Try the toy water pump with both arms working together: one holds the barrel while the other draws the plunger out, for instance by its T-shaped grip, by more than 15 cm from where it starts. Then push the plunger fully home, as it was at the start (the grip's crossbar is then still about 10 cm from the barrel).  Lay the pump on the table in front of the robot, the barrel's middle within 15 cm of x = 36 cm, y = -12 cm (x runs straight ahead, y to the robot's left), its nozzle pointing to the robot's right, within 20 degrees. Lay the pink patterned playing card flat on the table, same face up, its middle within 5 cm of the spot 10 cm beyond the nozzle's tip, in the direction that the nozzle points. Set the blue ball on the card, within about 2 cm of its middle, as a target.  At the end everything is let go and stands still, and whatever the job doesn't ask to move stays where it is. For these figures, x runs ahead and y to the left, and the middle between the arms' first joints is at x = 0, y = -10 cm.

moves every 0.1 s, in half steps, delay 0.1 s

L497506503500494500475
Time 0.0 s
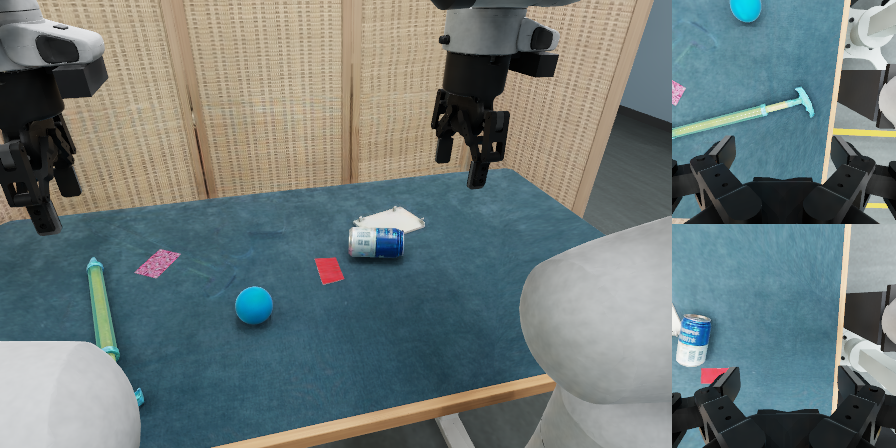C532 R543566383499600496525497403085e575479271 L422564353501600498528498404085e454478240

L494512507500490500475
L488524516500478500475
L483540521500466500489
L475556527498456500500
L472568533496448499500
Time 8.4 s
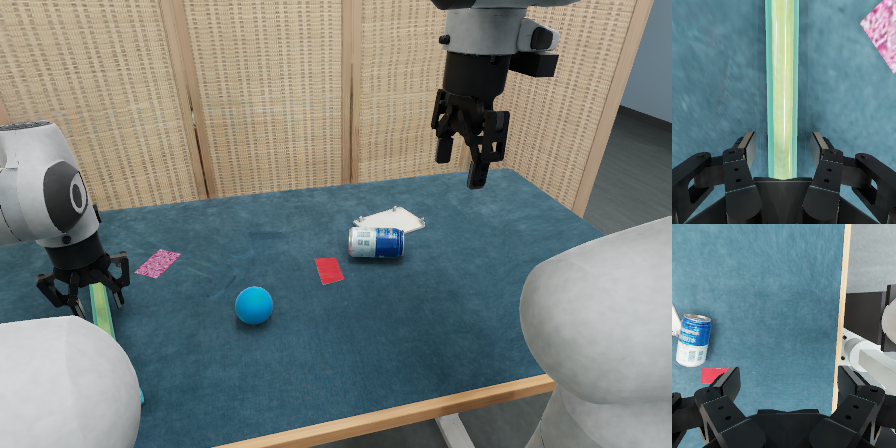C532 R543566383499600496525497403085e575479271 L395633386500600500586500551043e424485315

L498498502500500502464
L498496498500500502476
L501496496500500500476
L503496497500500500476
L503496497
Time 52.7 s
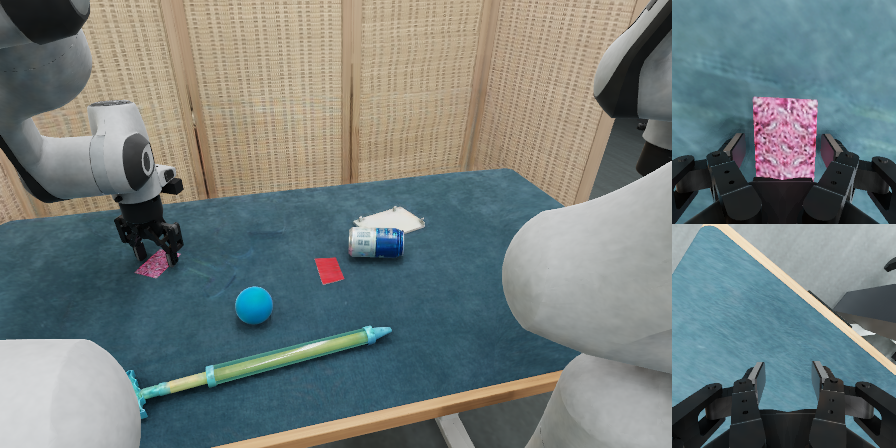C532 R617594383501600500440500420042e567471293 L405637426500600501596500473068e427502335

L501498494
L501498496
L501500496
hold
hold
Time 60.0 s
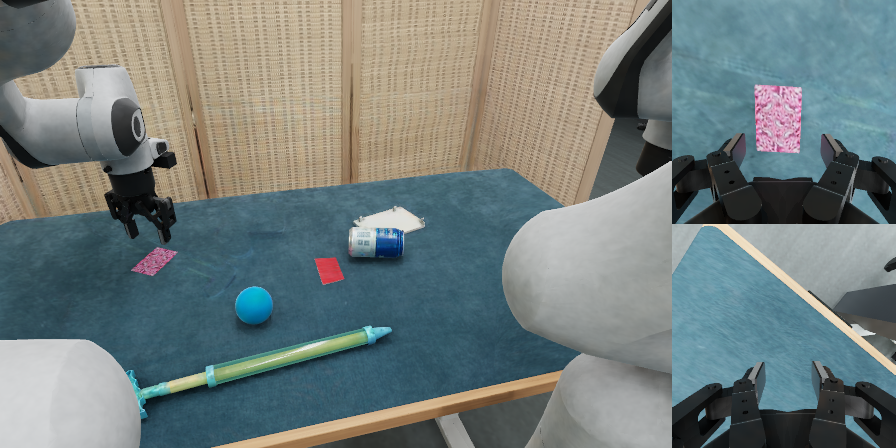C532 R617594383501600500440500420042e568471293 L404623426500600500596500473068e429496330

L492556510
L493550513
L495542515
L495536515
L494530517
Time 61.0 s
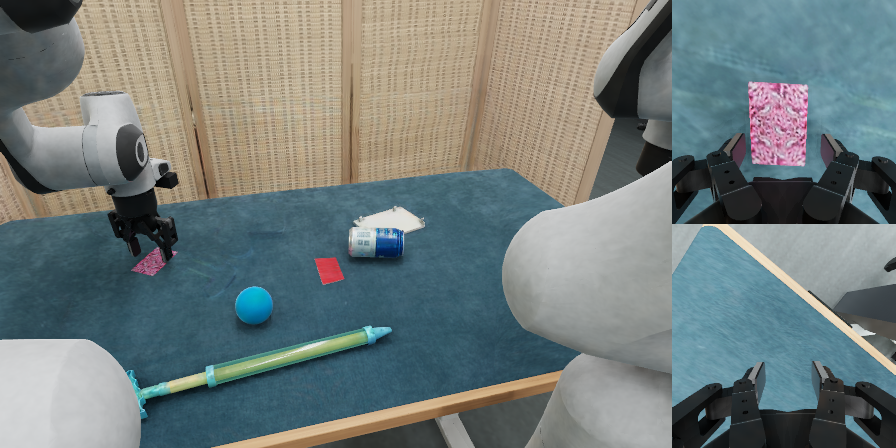C532 R617594383501600500440500420042e568471293 L404633424500600499596500472068e427500334

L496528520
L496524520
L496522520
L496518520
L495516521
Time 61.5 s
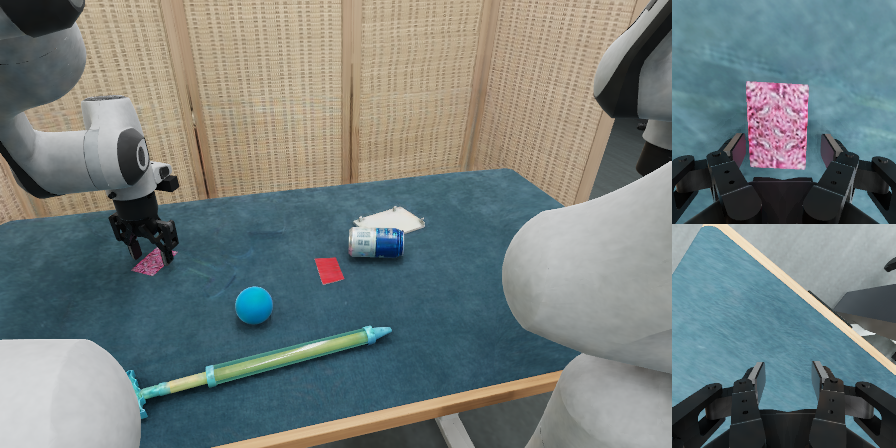C532 R617594383501600500440500420042e568471293 L404635424500600499596500472068e427501334

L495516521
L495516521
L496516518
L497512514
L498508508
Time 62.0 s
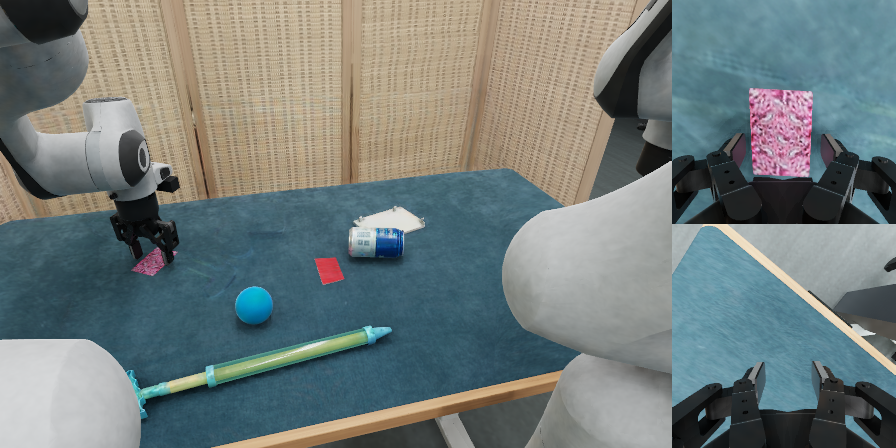C532 R617594383501600500440500420042e568471293 L403636426500600500596500472068e427502335

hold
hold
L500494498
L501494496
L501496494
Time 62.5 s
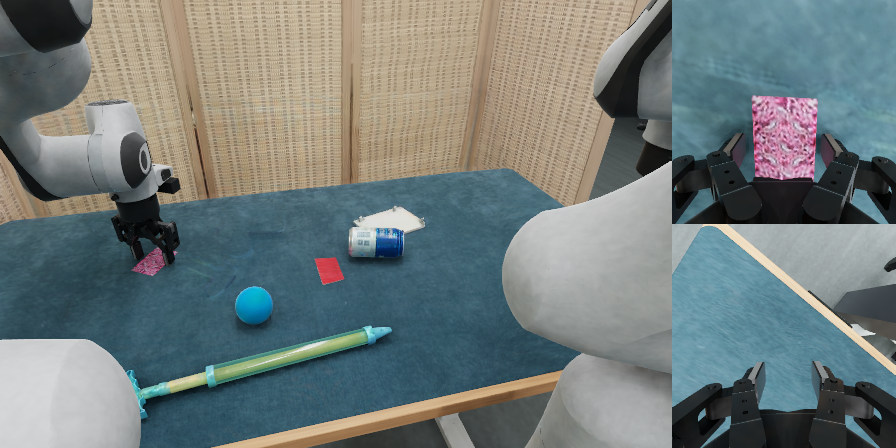C532 R617594383501600500440500420042e568471293 L403637427500600500596500472068e426504337

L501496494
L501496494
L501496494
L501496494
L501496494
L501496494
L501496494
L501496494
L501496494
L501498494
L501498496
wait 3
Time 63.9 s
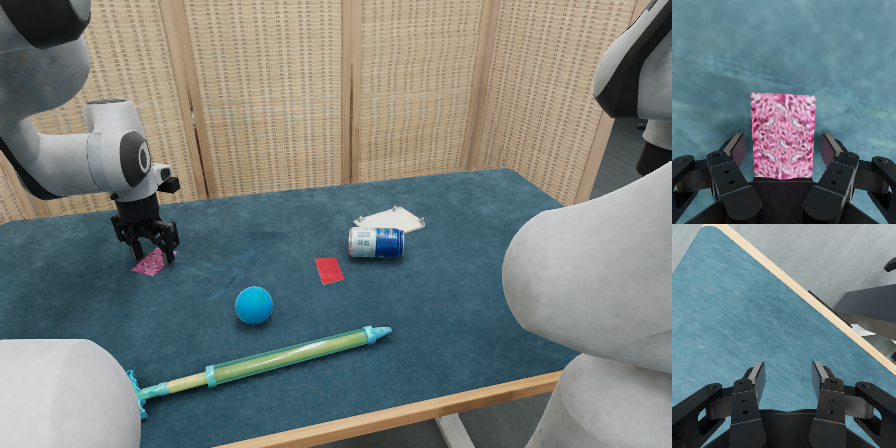C532 R617594383501600500440500420042e568471293 L403637427500600500596500472068e426503336

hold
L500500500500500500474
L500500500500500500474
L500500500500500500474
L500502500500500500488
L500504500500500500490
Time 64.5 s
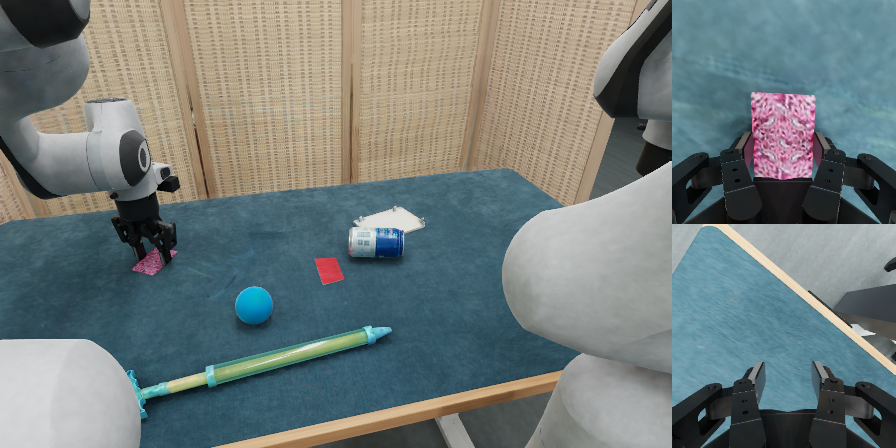C532 R617594383501600500440500420042e568471293 L403636427500600500596500472053e427503336

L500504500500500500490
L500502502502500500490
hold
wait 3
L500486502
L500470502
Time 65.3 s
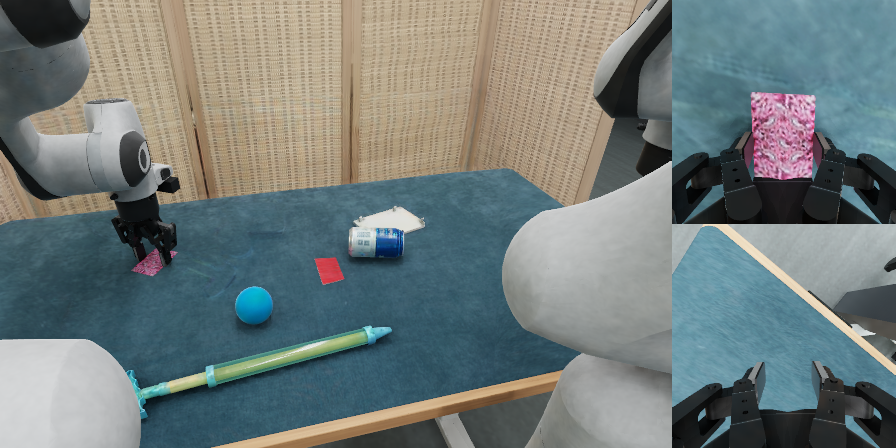C532 R617594383501600500440500420042e568471293 L403636426500600500596500472053e427503336

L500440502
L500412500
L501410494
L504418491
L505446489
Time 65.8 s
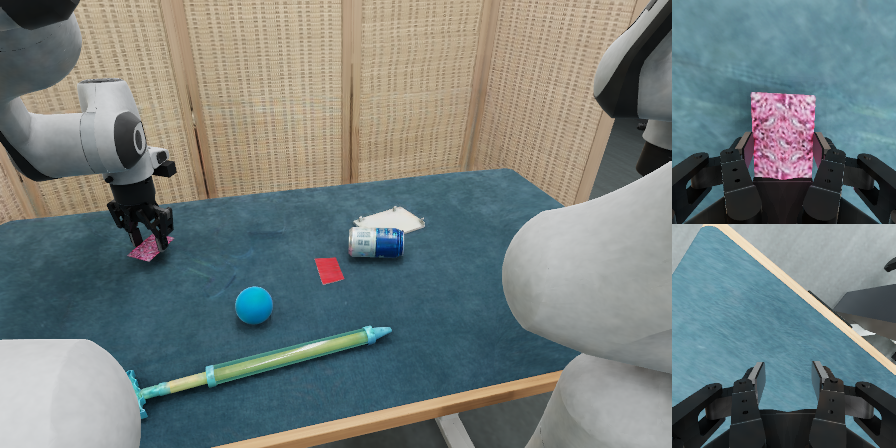C532 R617594383501600500440500420042e568471293 L402626428499600502596501472053e427499333

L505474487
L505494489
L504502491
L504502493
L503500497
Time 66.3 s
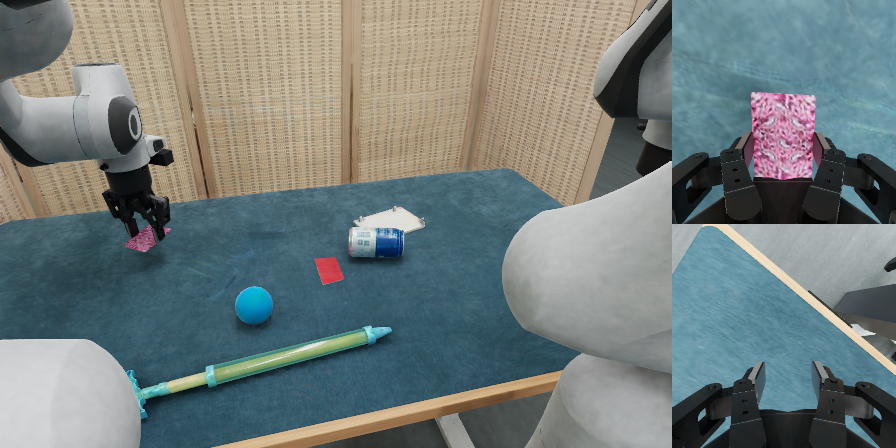C532 R617594383501600500440500420042e568471293 L403622427499600501596501472053e428496330

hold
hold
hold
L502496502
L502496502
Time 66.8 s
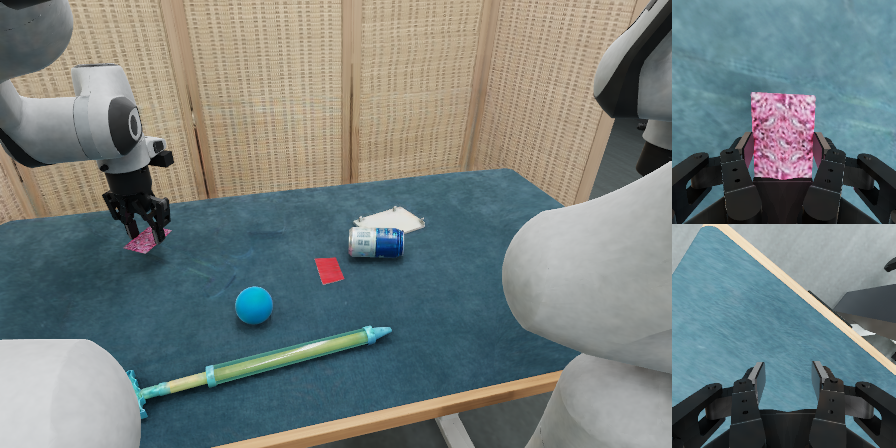C532 R617594383501600500440500420042e568471293 L403622426500600500596500472053e428496330

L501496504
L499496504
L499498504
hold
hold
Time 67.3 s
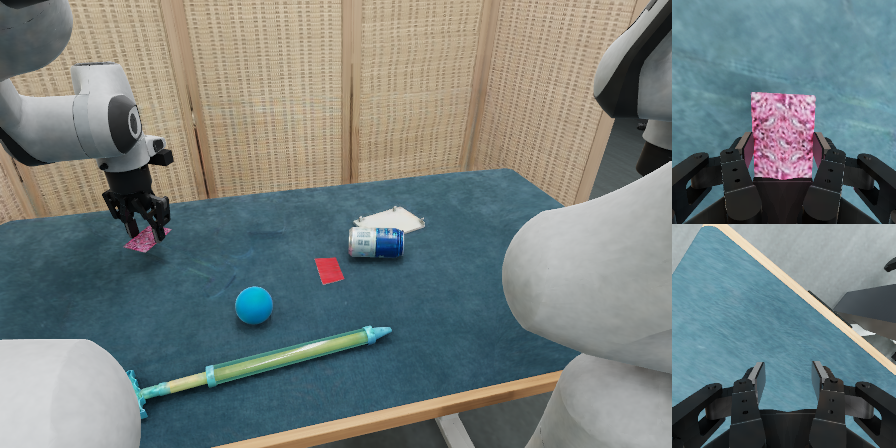C532 R617594383501600500440500420042e568471293 L403621427500600501596500472053e428495330

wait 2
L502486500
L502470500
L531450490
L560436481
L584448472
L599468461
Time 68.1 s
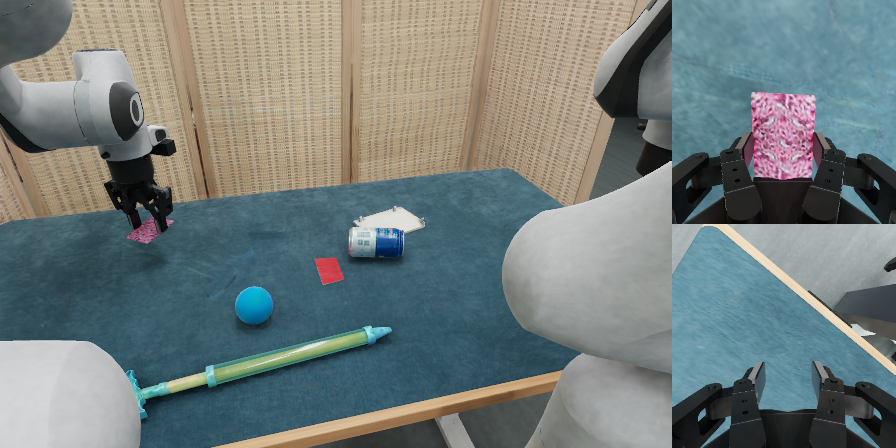C532 R617594383501600500440500420042e568471293 L407615427500600500596500471053e430493328

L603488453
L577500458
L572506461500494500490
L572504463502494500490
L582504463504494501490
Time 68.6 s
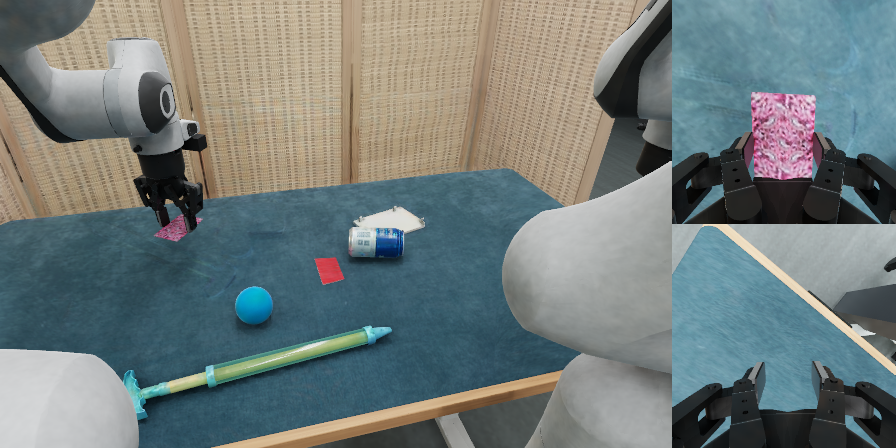C532 R617594383501600500440500420042e568471293 L423612422501600499595499469053e436488323

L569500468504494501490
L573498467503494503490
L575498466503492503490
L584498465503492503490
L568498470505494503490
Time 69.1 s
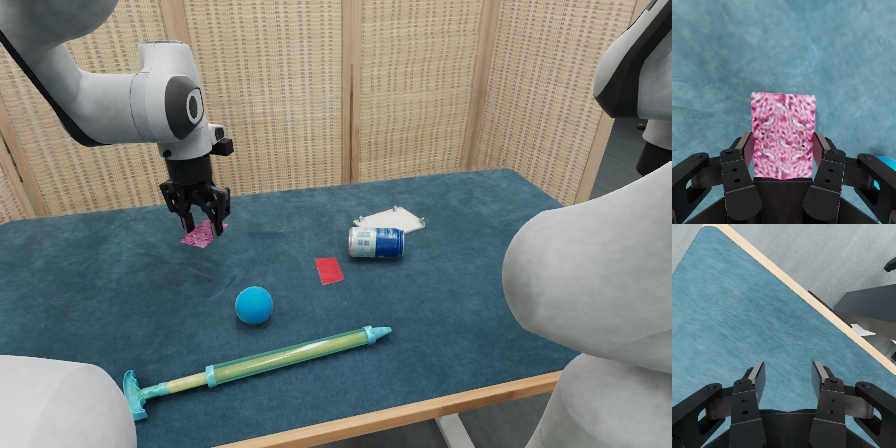C532 R617594383501600500440500420042e568471293 L438612418501600498595498469053e441485320

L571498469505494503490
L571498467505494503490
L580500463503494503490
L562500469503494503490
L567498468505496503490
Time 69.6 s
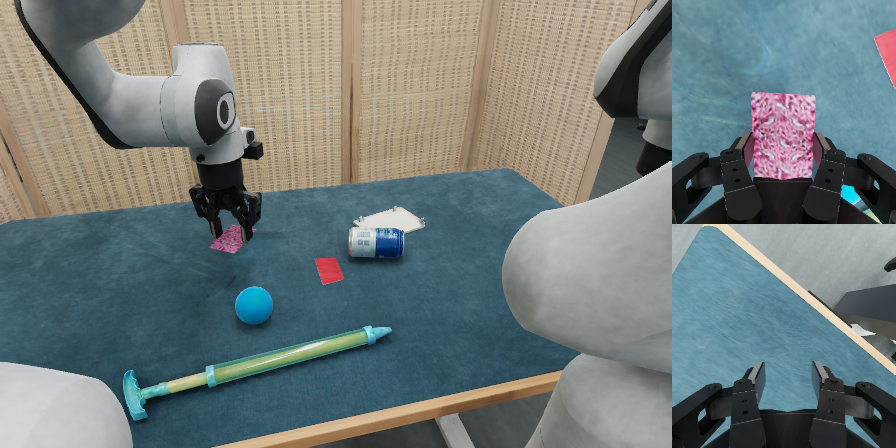C532 R617594383501600500440500420042e568471293 L453612413502600498595498470053e445483317

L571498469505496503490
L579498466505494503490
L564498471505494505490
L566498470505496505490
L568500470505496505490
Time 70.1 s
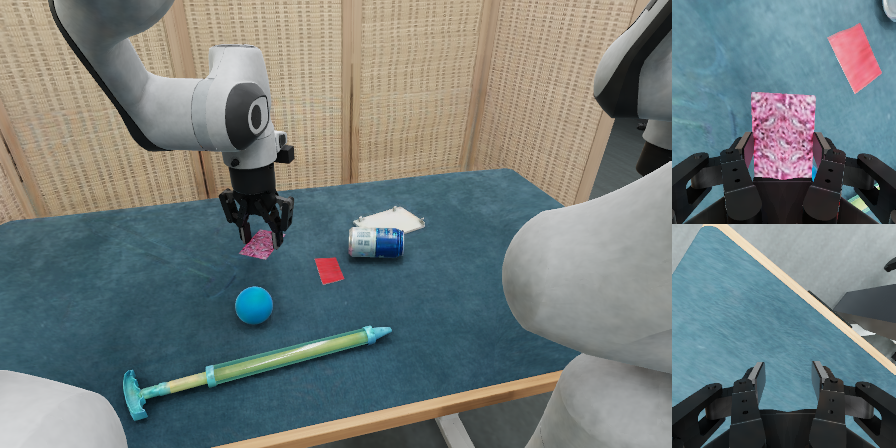C532 R617594383501600500440500420042e568471293 L468612409502600498595497470053e449482315

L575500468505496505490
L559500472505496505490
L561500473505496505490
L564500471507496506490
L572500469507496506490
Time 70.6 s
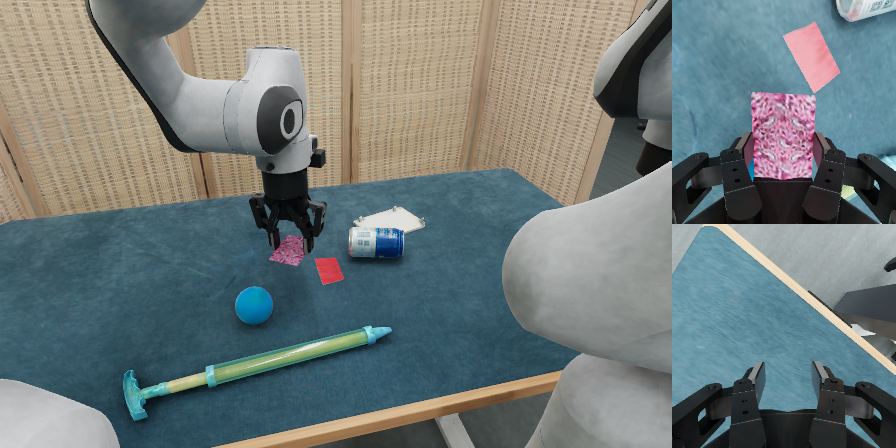C532 R617594383501600500440500420042e568471293 L482612404502600497595497470053e452482314

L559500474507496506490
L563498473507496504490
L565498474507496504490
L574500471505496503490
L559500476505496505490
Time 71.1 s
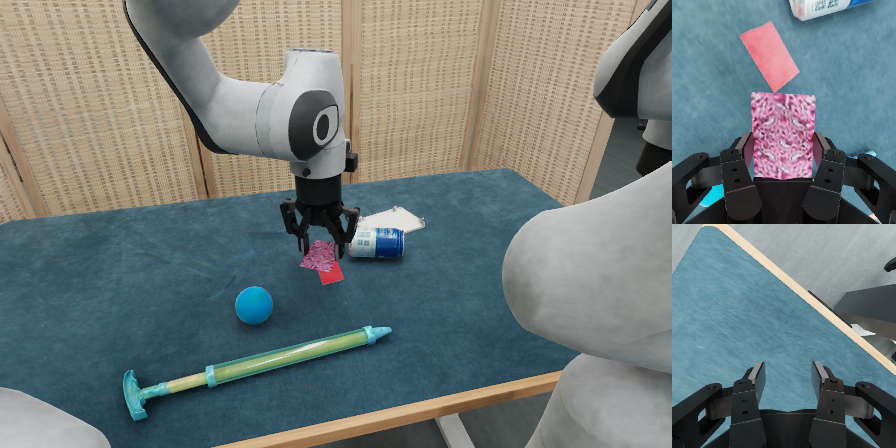C532 R617594383501600500440500420042e568471293 L496612399502600498595497470053e456482313

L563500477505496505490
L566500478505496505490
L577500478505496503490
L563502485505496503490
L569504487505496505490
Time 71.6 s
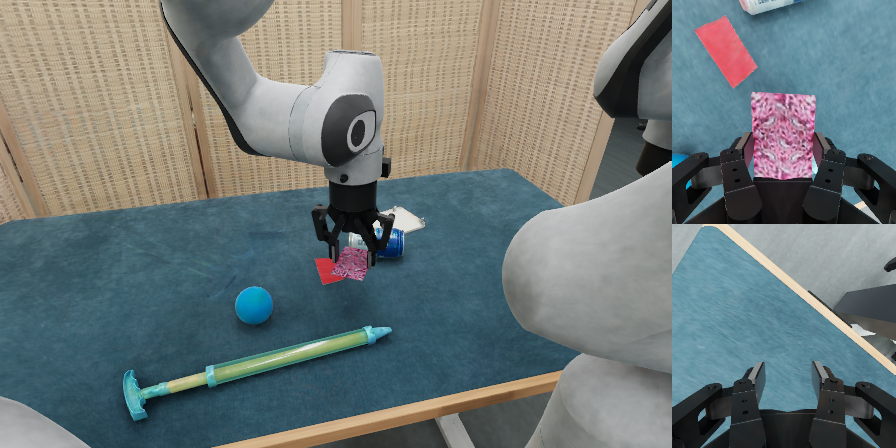C532 R617594383501600500440500420042e568471293 L510612393502600498595497470053e460482311

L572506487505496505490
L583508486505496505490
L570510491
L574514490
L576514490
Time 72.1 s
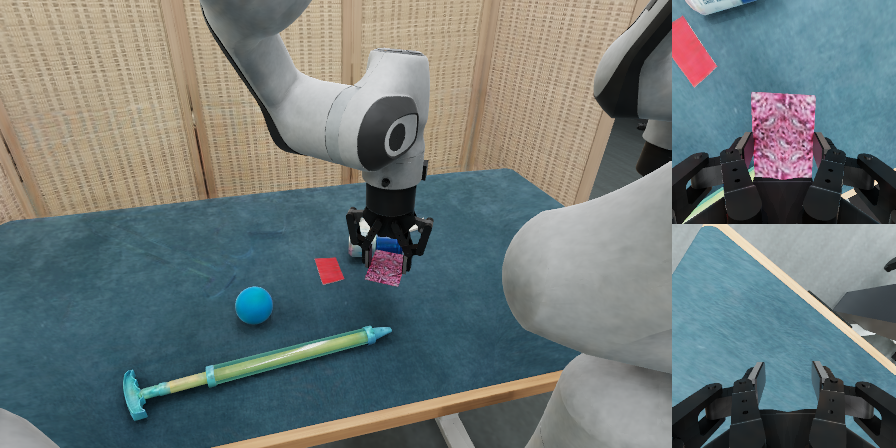C532 R617594383501600500440500420042e568471293 L524610389502600499595498470053e464482311

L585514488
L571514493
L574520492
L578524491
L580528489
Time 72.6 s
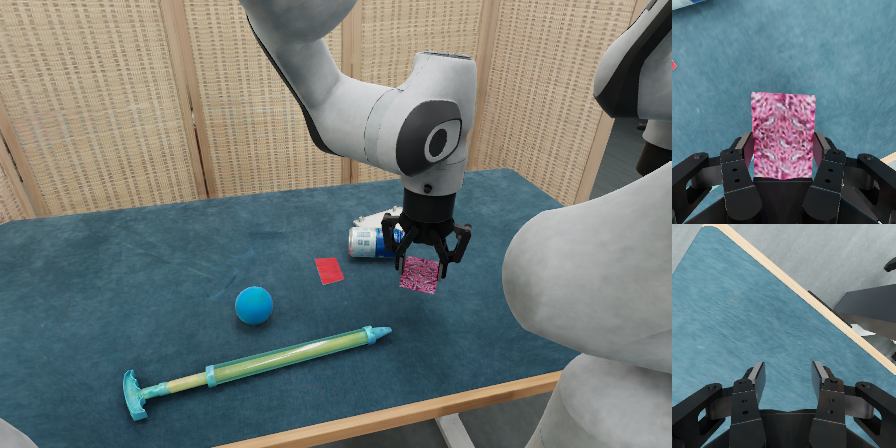C532 R617594383501600500440500420042e568471293 L537611385501600499595498470053e469485312

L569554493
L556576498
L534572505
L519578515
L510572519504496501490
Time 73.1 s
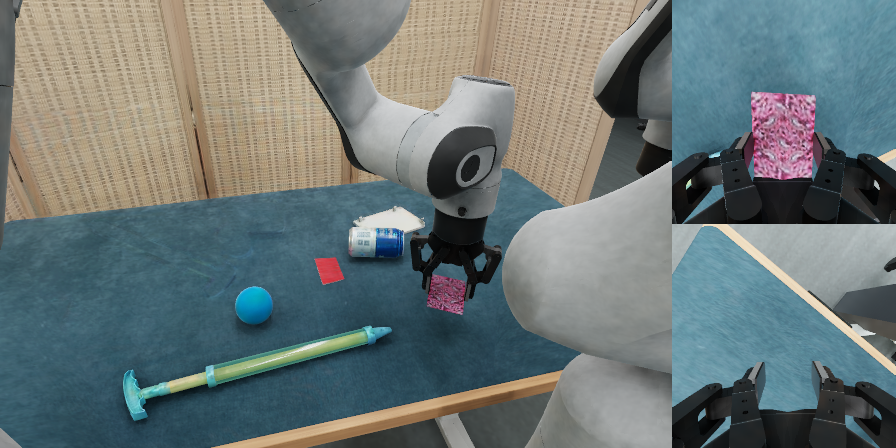C532 R617594383501600500440500420042e568471293 L547619380500600498595499470053e475489316

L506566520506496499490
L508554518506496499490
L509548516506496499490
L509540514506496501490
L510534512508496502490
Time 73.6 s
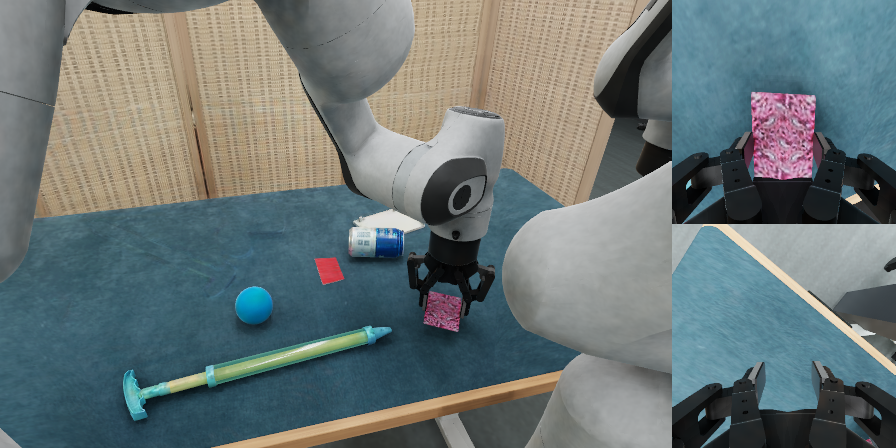C532 R617594383501600500440500420042e568471293 L547628381501600497596499470053e477494321

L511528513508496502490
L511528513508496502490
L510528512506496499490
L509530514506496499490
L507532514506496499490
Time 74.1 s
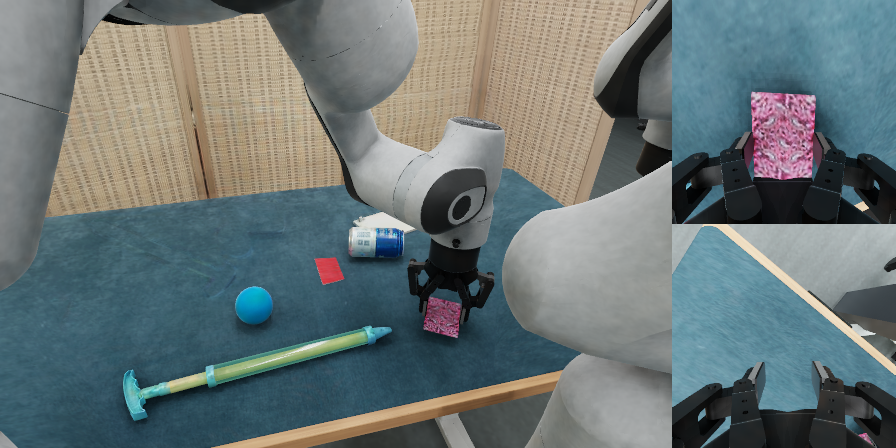C532 R617594383501600500440500420042e568471293 L547631381500600497596499470053e479496322

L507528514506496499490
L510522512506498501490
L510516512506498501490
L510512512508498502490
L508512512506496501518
